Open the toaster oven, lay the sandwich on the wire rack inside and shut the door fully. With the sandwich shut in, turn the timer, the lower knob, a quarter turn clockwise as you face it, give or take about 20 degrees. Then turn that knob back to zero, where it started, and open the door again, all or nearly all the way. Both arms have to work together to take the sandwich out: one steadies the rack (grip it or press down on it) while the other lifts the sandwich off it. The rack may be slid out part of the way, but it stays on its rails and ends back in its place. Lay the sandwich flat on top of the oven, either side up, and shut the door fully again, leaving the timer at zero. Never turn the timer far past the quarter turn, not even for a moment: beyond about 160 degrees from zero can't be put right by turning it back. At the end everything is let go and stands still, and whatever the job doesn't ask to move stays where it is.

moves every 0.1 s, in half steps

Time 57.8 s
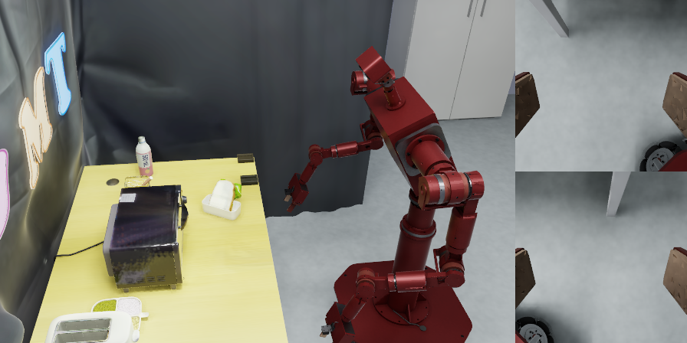C535 R536892744458590496486498599074e636809761 L561893543460591495488501599074e660809548 E500542

R500492502498500500500 L499482494502504502500 B500500499
R497484510496502502500 L499464490502510504500
R494472513492502503500 L498436480503518506500
R494462515490502503500 L497412471505524509500
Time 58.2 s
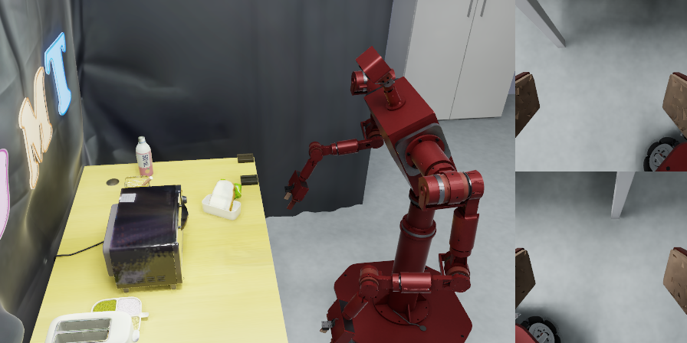C535 R536888744457590492487502599074e637808763 L560885541457590500496498600074e662808542 E500542

R493450521486502502500 L498390464505528511500
R493440523483502504500 L497372457507532511500
R489428527481504504500 L495370455507534511500
R489420527477504503500 L493368455507534513500
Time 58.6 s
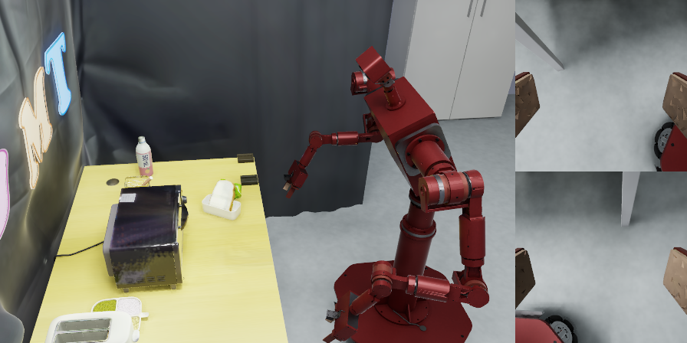C535 R534873748455587479489517598074e638805772 L559856531451585517524494597074e666797517 E500542

R488418531477502505500 L493366455507534513500
R488416531477504505500 L495368457507534513500
R487416529477504505500 L486366478513528510500
R487416529477504505500 L480364500519522506500
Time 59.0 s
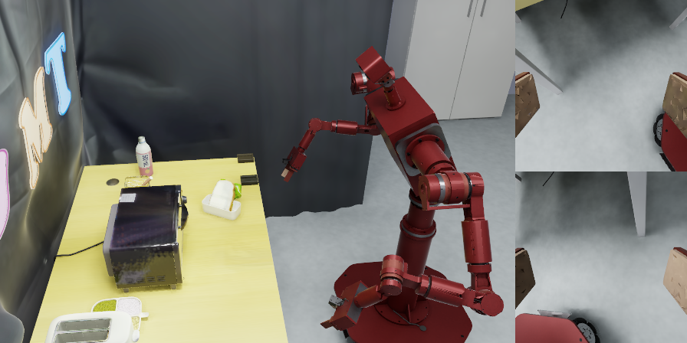C535 R531854753451580465489534593074e638802781 L556826525450579536546489588074e662784497 E500542

R488416531477504505500 L467380542529504497500
R489414529477504505500 L456398581536490488500
R489414527475504503500 L451422607538482486495
R489414527475504503500 L451442621539474480495
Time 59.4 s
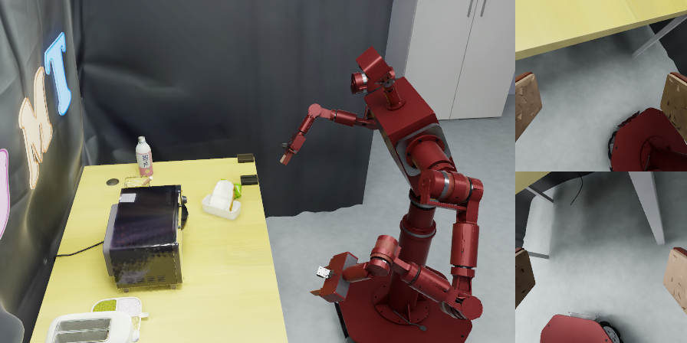C535 R529835758448571452490551585074e637798788 L547806542453571552533460586071e645785495 E500542

R493412523478506499500 L451446627539474480500
R502412518478508495500 L451446625539474480500
R511412509479510489500 L451448625539474480494
R520416502480512482500 L451448627539474480494
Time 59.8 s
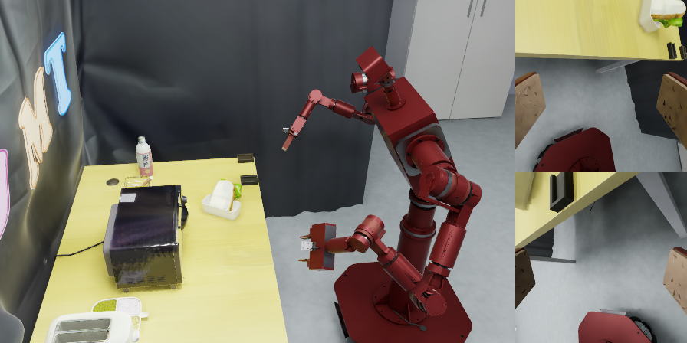C535 R532817760450565444501566575074e634794794 L536796569452563561506432574066e625793507 E500542

R529422491485512476500 L453446627539474480500
R538426484487514470500 L453446625539474480500
R543434481490512469500 L453446625539474480490
R543444477490512467500 L455446626539474480490
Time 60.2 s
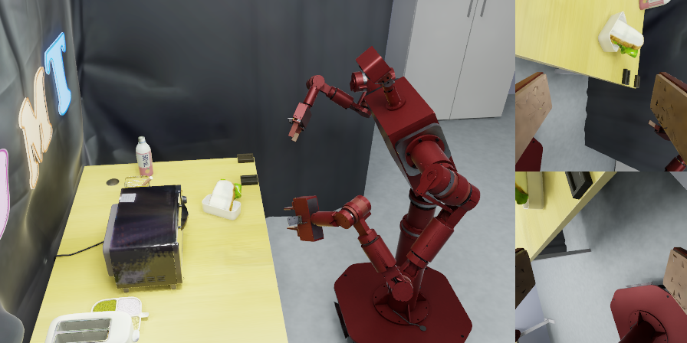C535 R541802756460571441526570566074e629789802 L525784596447552567479415549058e609798527 E500542

R539450478491512471500 L455448628541474479500
R535454480495510475500 L455448626541472479500
R528462483494508479500 L461452610534476482500
R522470488496506483500 L466458597530480485500
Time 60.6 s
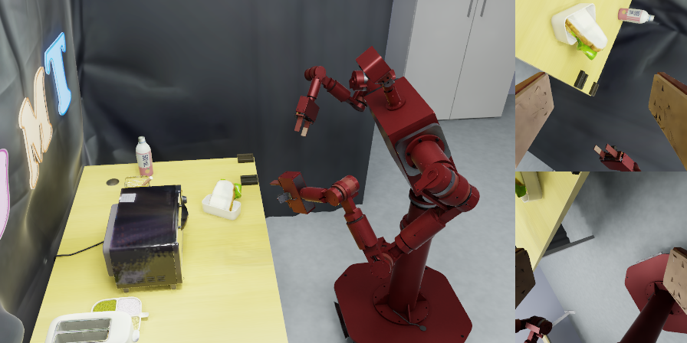C535 R548794751469574440543567561074e623785807 L516775619442543569460411521057e600799549 E500542

R515478492497504488500 L476470568521486490500
R509482495497502492500 L486480547515492494500
R502490498 L493490521506496497500e492494501
R498496502 L501496506e494496483
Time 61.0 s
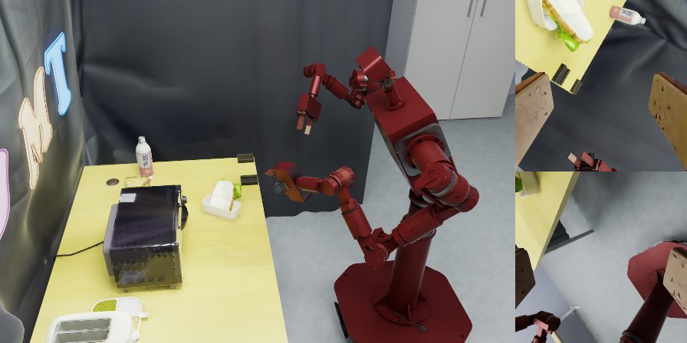C535 R551790750474575439549564559074e620783810 L512771630439539569453412508057e597798559 E500542

R498498504
hold
hold
hold
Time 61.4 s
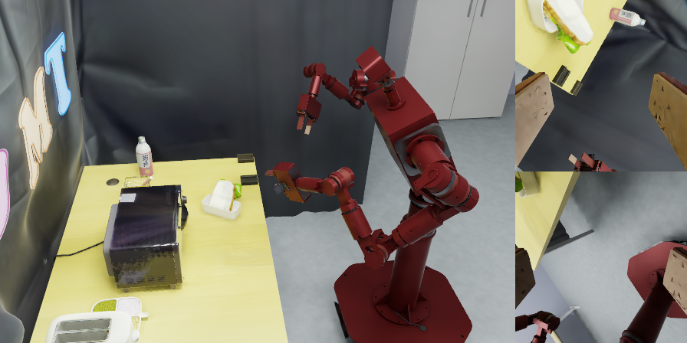C535 R551790750474575439549565559074e620783810 L512771629439539569453412508057e597798558 E500542

B505500503
B510501506
B515501507
B518501509
B519502510
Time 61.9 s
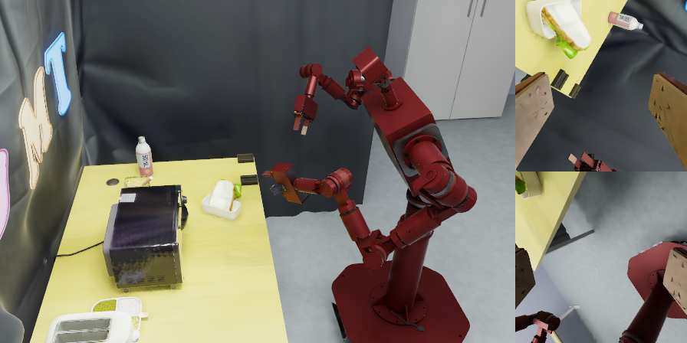C535 R546790748475575439548565559074e615783809 L509770627438538568453412507057e595798557 E500542

B519502510
B518503510
B518502510
B518502509
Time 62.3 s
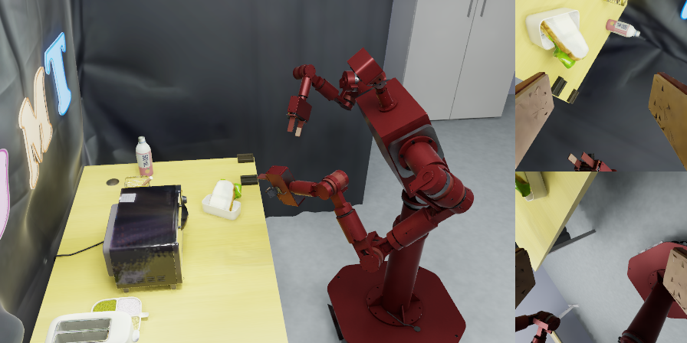C535 R540790745476575439547565560074e608783807 L505770623436538567453412506057e593798555 E500542

B519502510
B519502510
B519503510
B519503510
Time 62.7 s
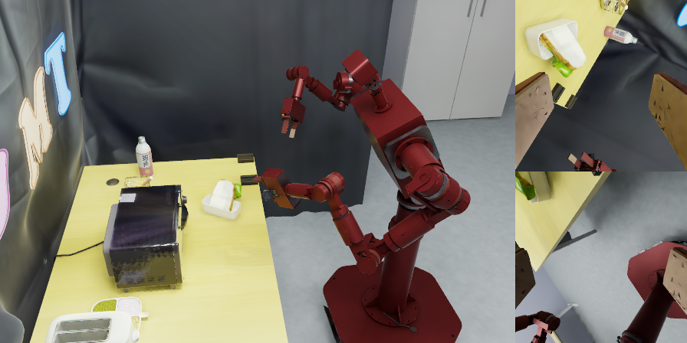C535 R532790741477575438546565561074e599783804 L501770618435538566453412505057e589798552 E500542

B519503509
B519502510
B519502510
B518502510
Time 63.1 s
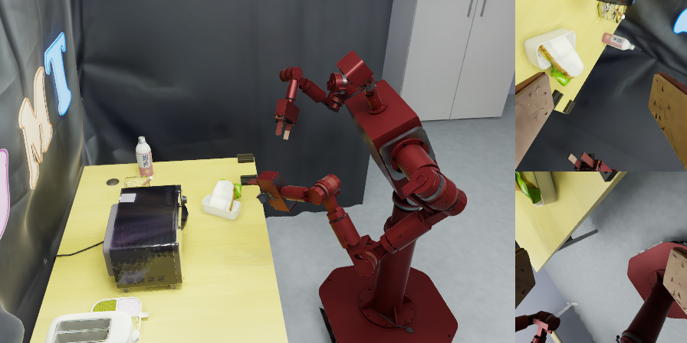C535 R526790737478575438544565562074e591783802 L496770614434538564453412504057e587798549 E500542

B518502510
B518502510
B519502510
B519503510
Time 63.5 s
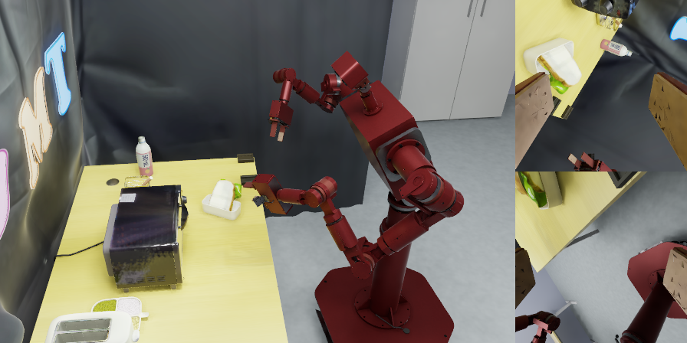C535 R519790733480575437543565563074e583783799 L493770610432538563453412503057e584798547 E500542

B519503510
B519503509
B519502509
B519502510
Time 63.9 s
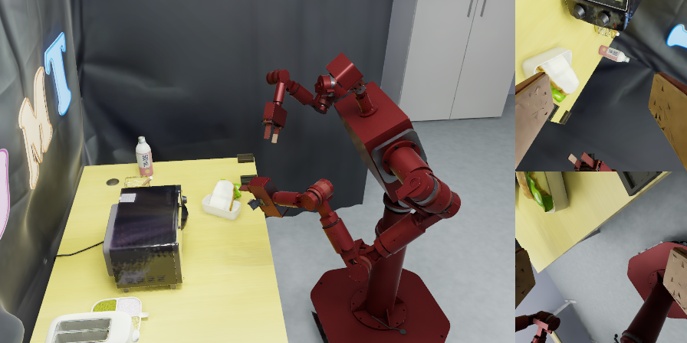C535 R513790729481575437542565564074e575783797 L489770605431538562453412503057e581798544 E500542

B519502510
B519502510
B518502510
B518502510
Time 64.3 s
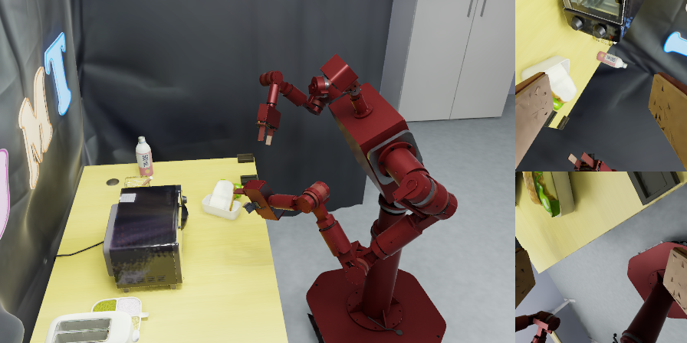C535 R506790725482575436541565565074e568783794 L485770601430538560453412502057e578798542 E500542

B518502510
B519502510
B519503510
B519503509
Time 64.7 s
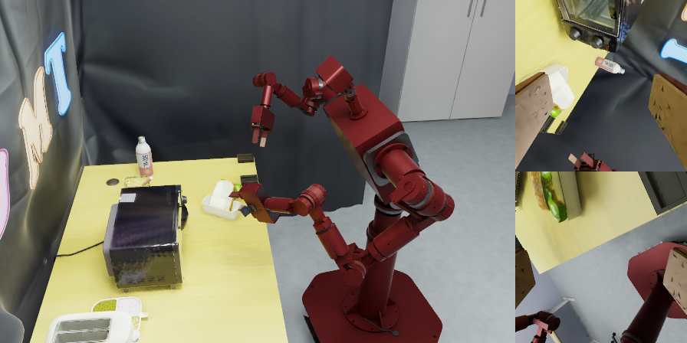C535 R500790721483575436539565566074e560783791 L481770596429538559453412501057e576798539 E500542

B519503509
B519502510
B519502510
B519502510
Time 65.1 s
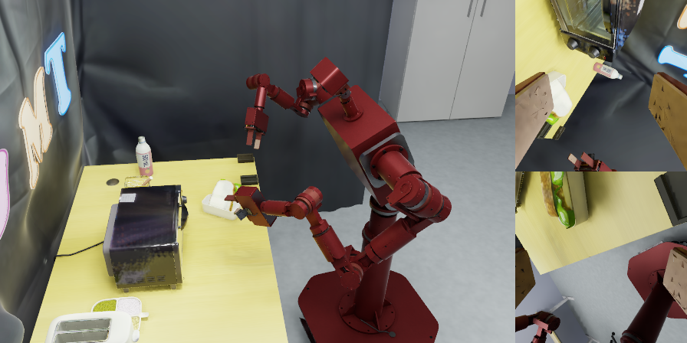C535 R494790717485575436538565566074e552783788 L477770591428538557453412500057e573798536 E500542

B519502510
B518502510
B518502509
B518502510
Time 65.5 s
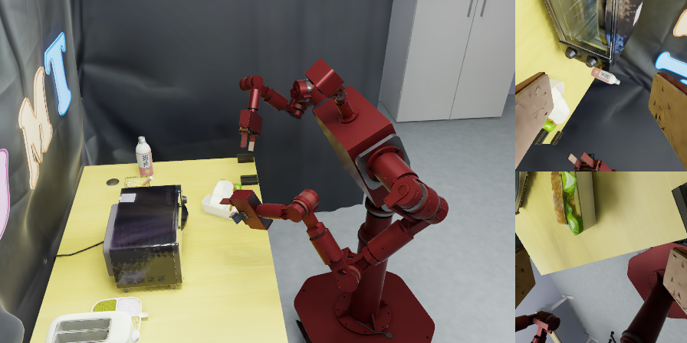C535 R488790712486575435537565567074e545783784 L474770587427538556453412499057e571798533 E500542

B519502510
B519502510
B519502510
B519502510
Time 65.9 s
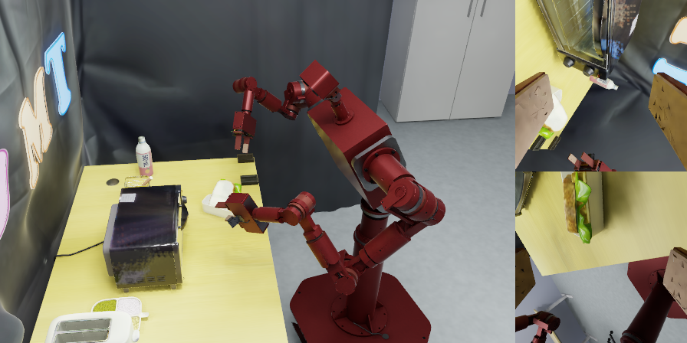C535 R483790708487575435535565568074e538783782 L471770582426538555453412498057e569798531 E500542

B519502510
B519502509
B519502510
B519502510
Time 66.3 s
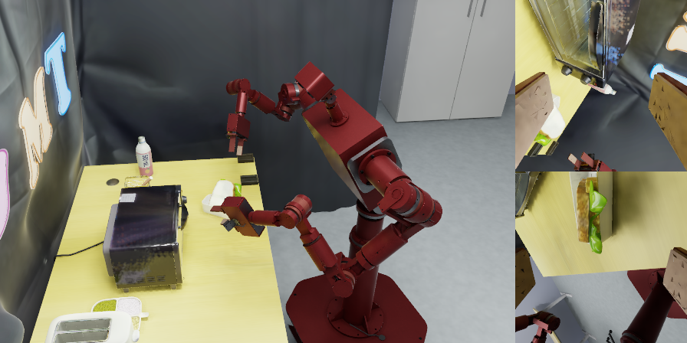C535 R477790704488575435534565568074e531783778 L467770578424538553453412497057e566798528 E500542

B519502510
B514502507
B509502504
hold
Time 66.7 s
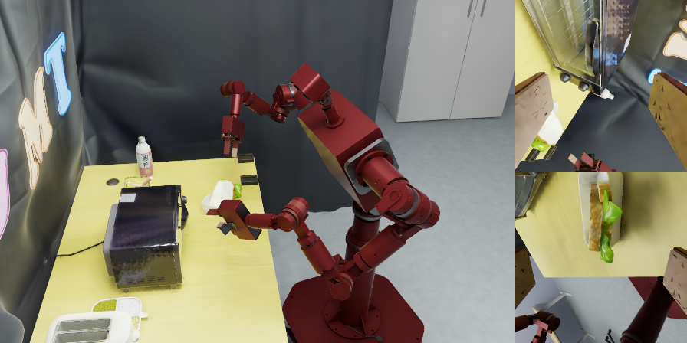C535 R472790700489575435533565569074e525783775 L464770573424538552453412496057e564798525 E500542

hold
hold
hold
L490508509501498503500
L479516520500498506500
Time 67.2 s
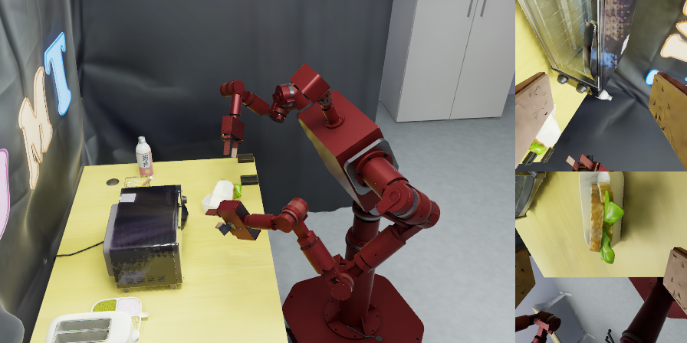C535 R472790699490575435533565569074e524783774 L463771574422537551455411495057e565799526 E500542

L463532535498500512500e516510502
L450544547498500516500e520510503
L442552555498498521494
L437554564498498523494
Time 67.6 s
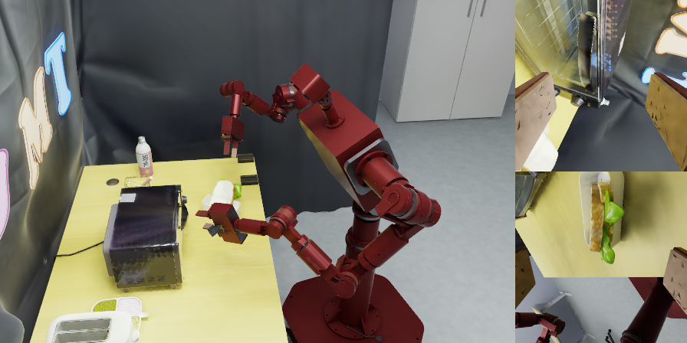C535 R471790699490575435533565569074e524783774 L453779583418528550466406496053e569801530 E500542

L440548556499500515493e490494522
L443532547499500508494e473484509
L448518536498500506491
L453514527499500502492
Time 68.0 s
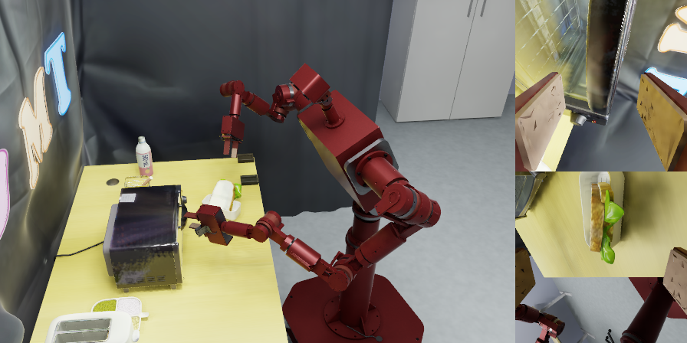C535 R471790699490575435533565569074e524783774 L439788594416522549473404497042e564798534 E500542

L464508522499500502492
L471504519499500502493e472480494
L482502513500500500481e477484481
L493500502499500502482
